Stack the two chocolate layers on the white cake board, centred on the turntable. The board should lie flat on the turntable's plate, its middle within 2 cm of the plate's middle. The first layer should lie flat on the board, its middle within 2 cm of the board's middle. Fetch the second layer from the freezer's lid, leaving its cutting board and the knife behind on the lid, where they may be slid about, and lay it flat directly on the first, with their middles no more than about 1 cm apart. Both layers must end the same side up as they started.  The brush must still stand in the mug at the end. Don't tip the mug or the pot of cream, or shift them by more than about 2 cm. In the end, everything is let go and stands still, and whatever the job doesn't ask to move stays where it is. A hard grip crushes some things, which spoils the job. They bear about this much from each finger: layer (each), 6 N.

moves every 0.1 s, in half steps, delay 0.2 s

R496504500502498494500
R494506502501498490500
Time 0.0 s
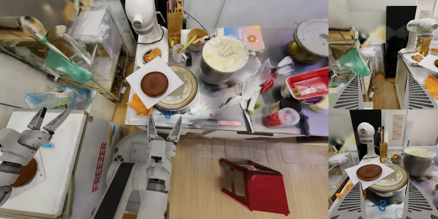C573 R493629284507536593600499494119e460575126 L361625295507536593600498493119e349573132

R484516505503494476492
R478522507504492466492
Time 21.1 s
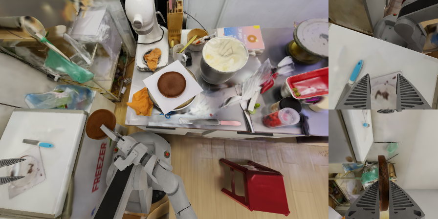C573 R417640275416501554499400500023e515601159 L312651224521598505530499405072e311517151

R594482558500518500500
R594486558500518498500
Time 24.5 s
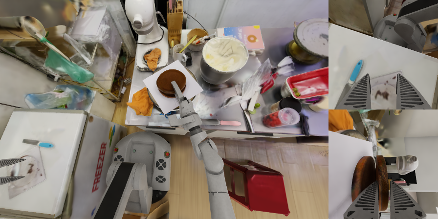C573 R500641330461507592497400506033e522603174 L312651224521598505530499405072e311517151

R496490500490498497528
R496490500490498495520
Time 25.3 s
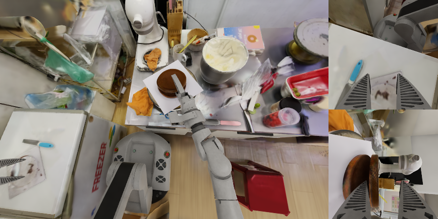C573 R502636329462518591493402516087e526597170 L312651224521598505530499405072e311517151

R509508451
R509508451
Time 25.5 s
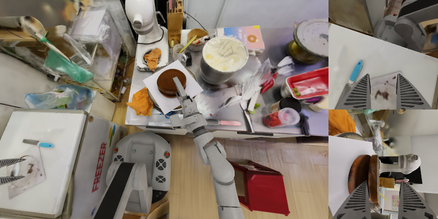C573 R503636325462517591493402516088e526596167 L312651224521598505530499405072e311517151

R511504447
R512500441496498498500
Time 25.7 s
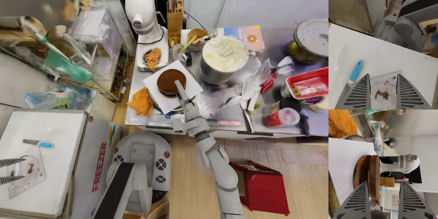C573 R505636321462517591493402516088e526594164 L312651224521598505530499405072e311517151

R516492427492498496513
R519486415490498497513
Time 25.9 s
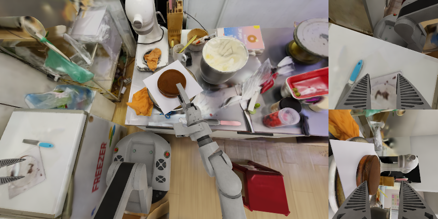C573 R507635316462517591493402516088e525591160 L312651224521598505530499405072e311517151

R517492415490498499514
R515494421490498499508
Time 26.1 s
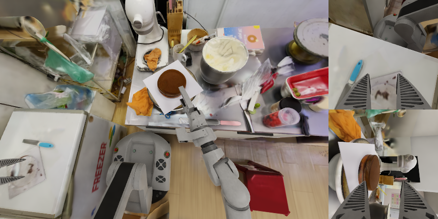C573 R510632310462519590491402517096e525587155 L312651224521598505530499405072e311517151

R511494445492498500507
R504498462494498500500
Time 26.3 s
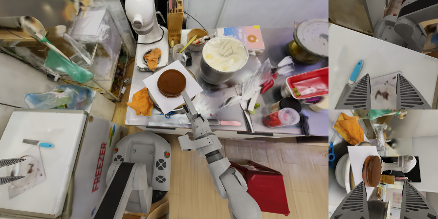C573 R512630302462522590490402520104e524582150 L312651224521598505530499405072e311517151

R499500480
R495504490
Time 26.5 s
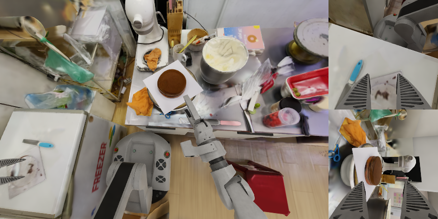C573 R514629298462524589490403522107e524579147 L312651224521598505530499405072e311517151

R494502496
R494502496
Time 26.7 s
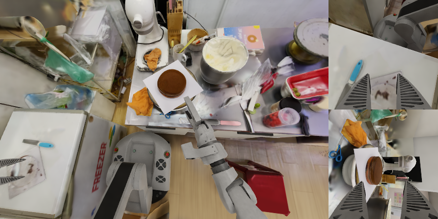C573 R514629297462524589490403522108e523578146 L312651224521598505530499405072e311517151

R496502496
R496504496
R498502496
hold
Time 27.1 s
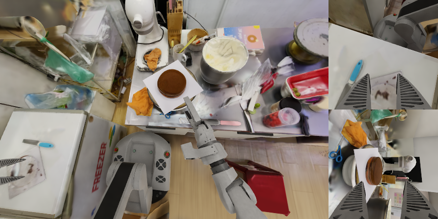C573 R514629296461524589490403522108e523578146 L312651224521598505530499405072e311517151

hold
hold
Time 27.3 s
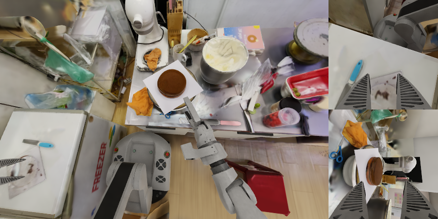C573 R513629296461525589490403523108e523578146 L312651224521598505530499405072e311517151

hold
hold
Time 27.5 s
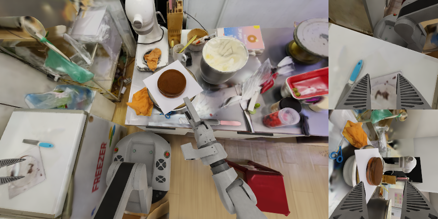C573 R513629296461525589490403523108e523578146 L312651224521598505530499405072e311517151

hold
hold
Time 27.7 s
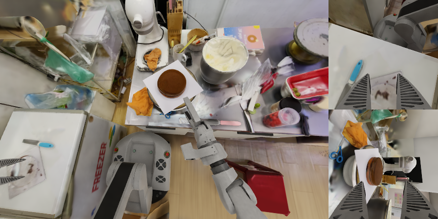C573 R513629296461525589490403523108e523578146 L312651224521598505530499405072e311517151

hold
hold
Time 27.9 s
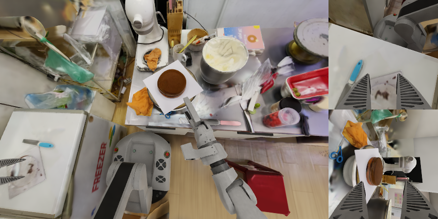C573 R513629296461525589490403523108e523578146 L312651224521598505530499405072e311517151

hold
hold
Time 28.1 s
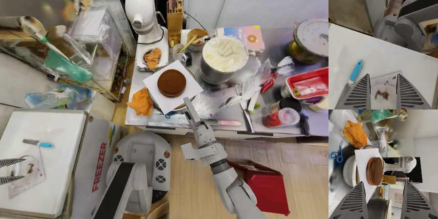C573 R513629296461525589490403523108e523578146 L312651224521598505530499405072e311517151

hold
hold
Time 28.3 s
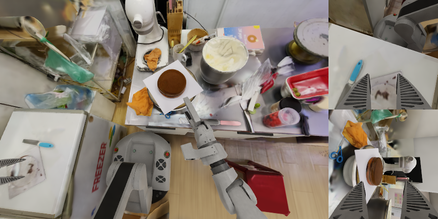C573 R513629296461525589490403523108e523578146 L312651224521598505530499405072e311517151

hold
hold
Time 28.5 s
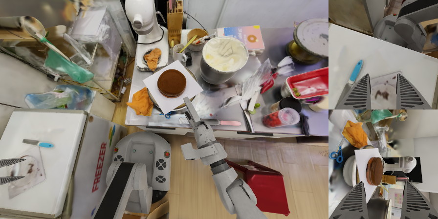C573 R513629296461525589490403523108e523578146 L312651224521598505530499405072e311517151

done
